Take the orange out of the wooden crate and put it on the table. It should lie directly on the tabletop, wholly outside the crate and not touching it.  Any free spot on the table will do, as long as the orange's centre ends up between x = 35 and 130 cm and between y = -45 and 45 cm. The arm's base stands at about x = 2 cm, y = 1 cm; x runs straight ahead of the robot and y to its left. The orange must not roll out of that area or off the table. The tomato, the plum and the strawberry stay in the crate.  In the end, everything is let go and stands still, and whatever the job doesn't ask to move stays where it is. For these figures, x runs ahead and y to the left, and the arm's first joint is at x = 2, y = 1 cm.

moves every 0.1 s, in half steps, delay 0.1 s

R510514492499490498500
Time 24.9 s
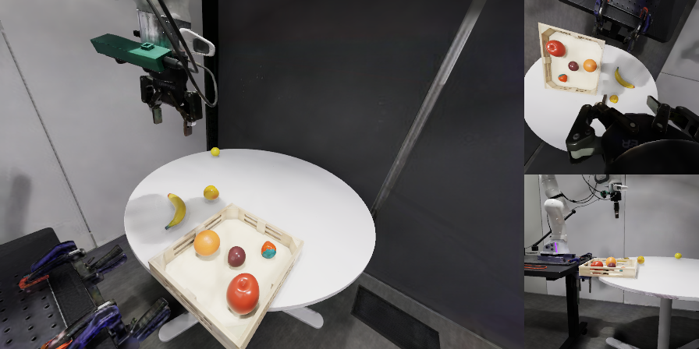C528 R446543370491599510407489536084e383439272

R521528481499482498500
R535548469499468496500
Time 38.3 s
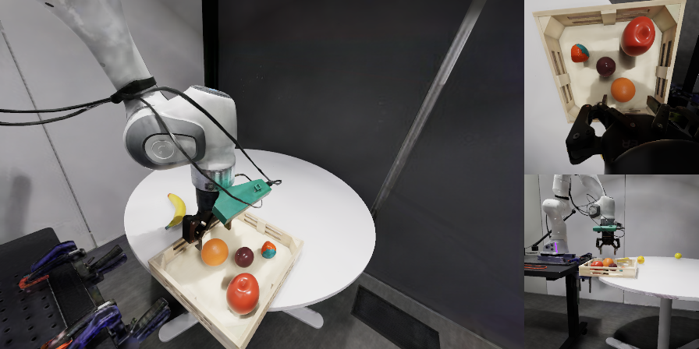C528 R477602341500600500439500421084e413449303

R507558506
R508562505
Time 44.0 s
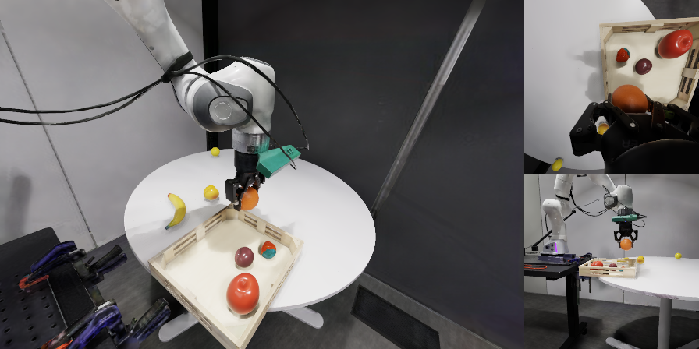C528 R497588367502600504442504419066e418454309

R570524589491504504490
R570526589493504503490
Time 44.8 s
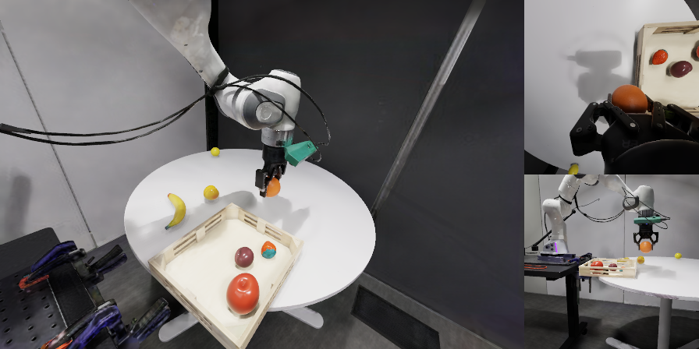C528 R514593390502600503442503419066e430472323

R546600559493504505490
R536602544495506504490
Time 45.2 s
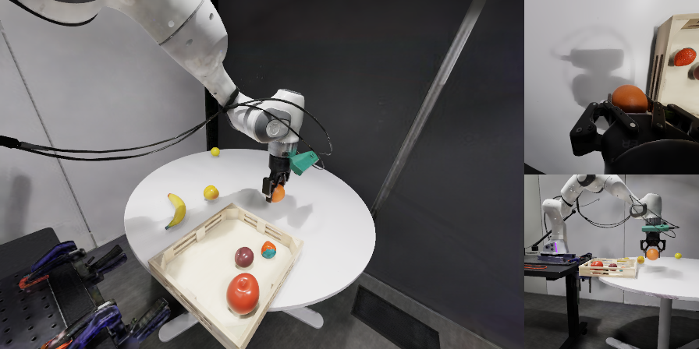C528 R519603396502600502442503419066e435483328

R511572517497504503490
R508560514497504503490
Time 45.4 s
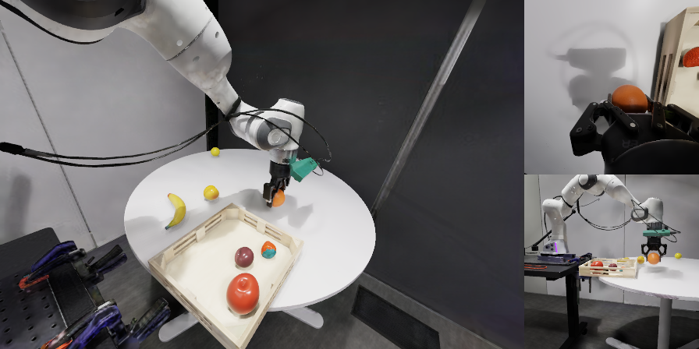C528 R520608397501600501442502419066e436488329

R505550513497504503490
R504544511
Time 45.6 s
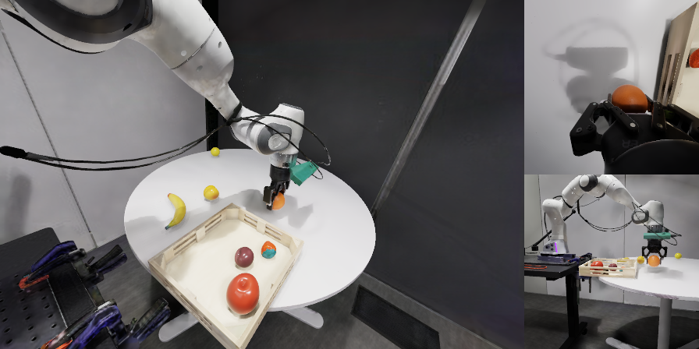C528 R521612397501600501442501419066e438491330

R502542510
R499542509
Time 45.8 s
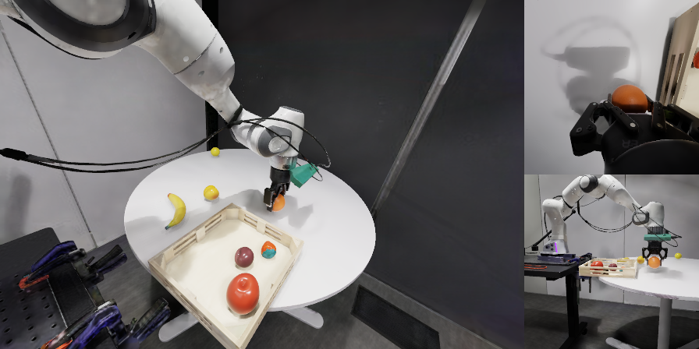C528 R521613397501600501442501419066e438492330

R498536507
R498536507
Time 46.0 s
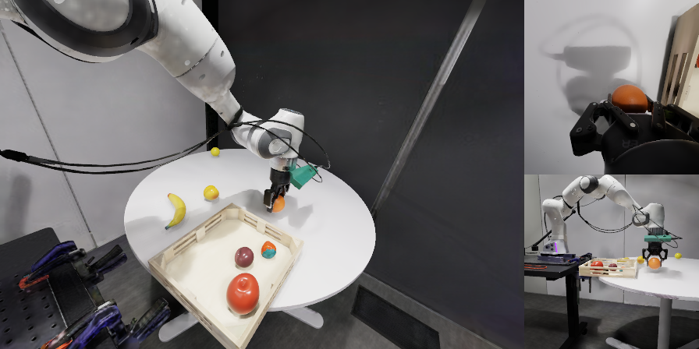C528 R521615397501600501442501419066e438493331

R500536506
R500532506
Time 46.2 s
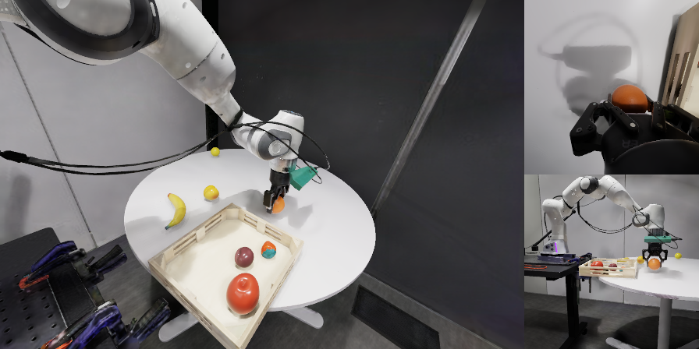C528 R521616397500600501442501419066e439494331

R500530506
R499526509
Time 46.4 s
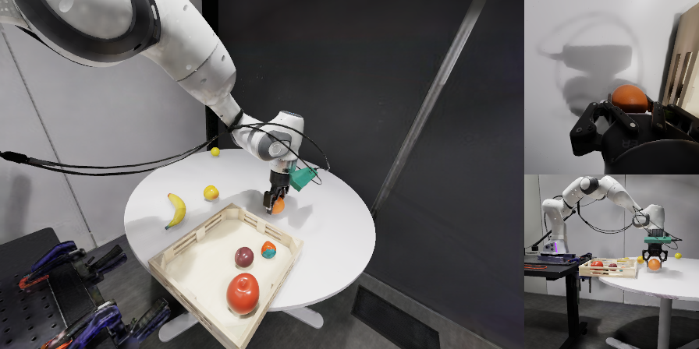C528 R521616397500600501442501419066e439494331

R499524509
R498522507
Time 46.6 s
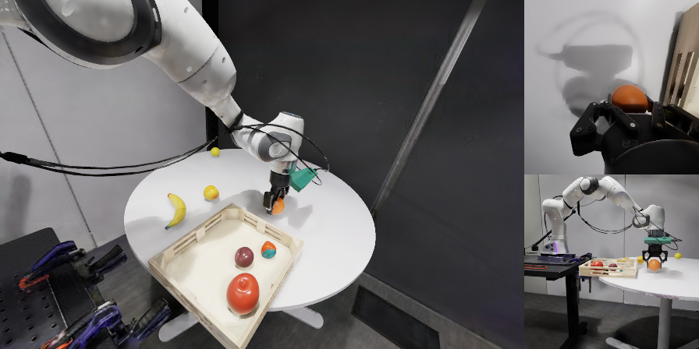C528 R521617398500600501441501419066e439495331

R499516503
R500506500
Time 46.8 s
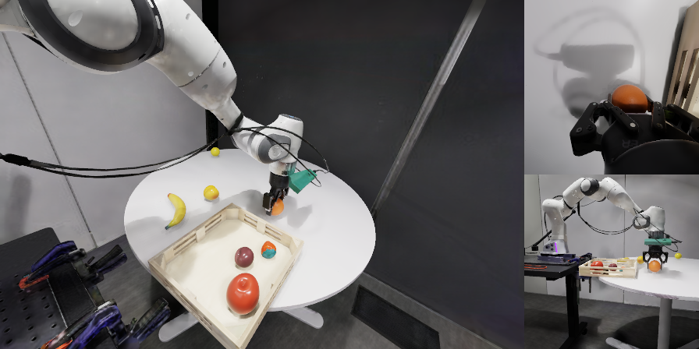C528 R521619399500600501441501420066e439497332

hold
R496502495
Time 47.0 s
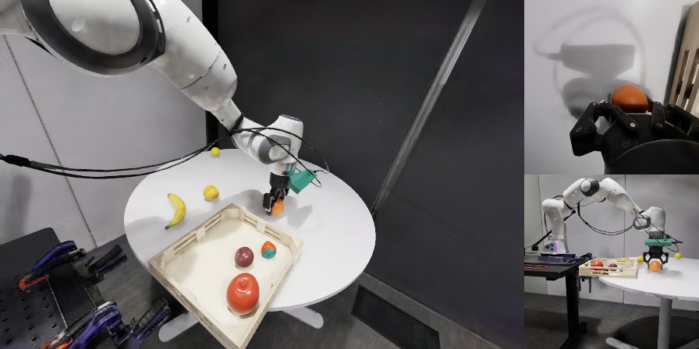C528 R521619399500600501440501420066e439497332

R496502495
R499502496
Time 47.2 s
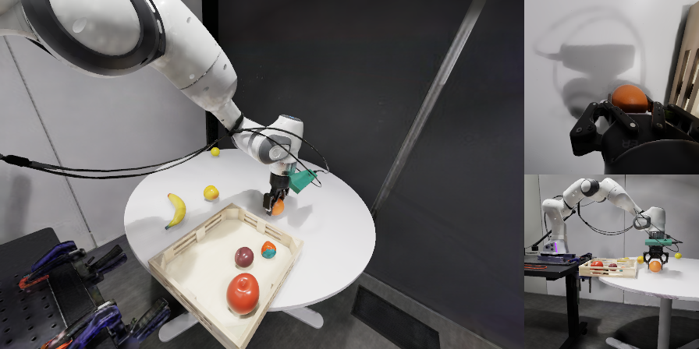C528 R521619399500600501440501420066e439498332

R500500500
R500500500498500501517
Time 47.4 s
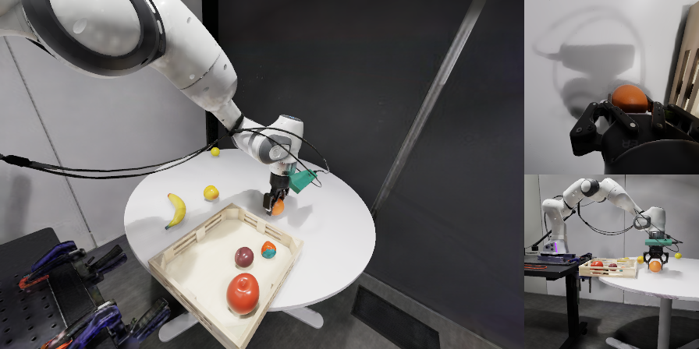C528 R521619399500600501440500420066e440498332

R500500500500500500517
R500500500500500500517
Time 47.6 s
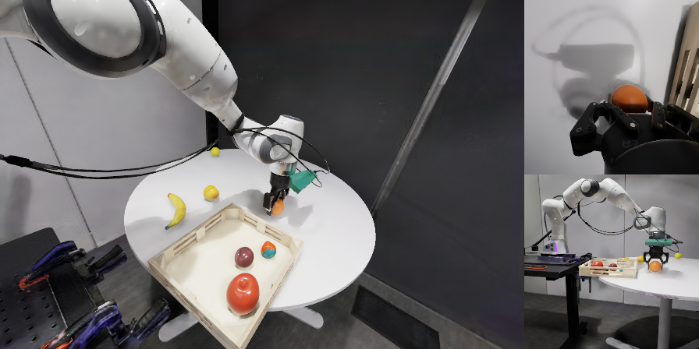C528 R521619399500600500440500420069e440498332

R500500500500500500512
R503496501
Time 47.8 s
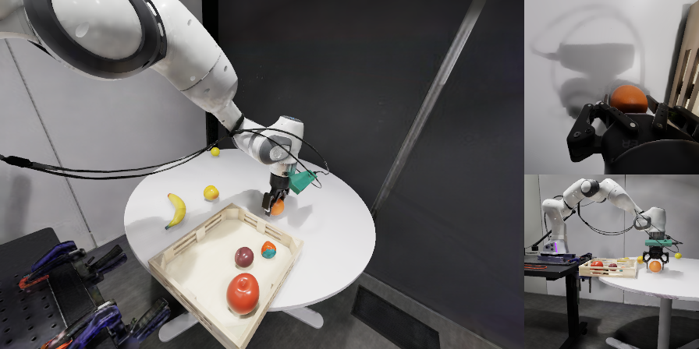C528 R521620399499600500440500420082e440499332

R503492503
R503492503
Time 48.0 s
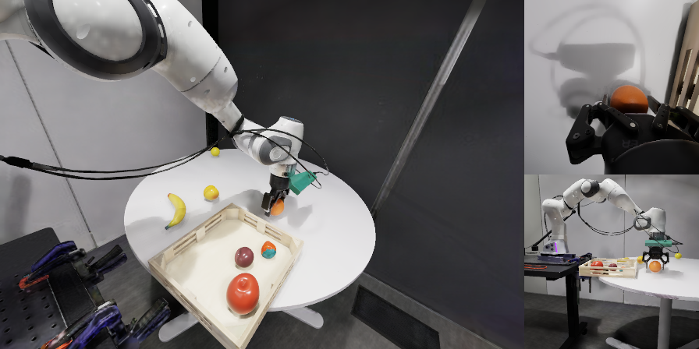C528 R521620399499600500440500420084e440499332

R501494502
R499496498
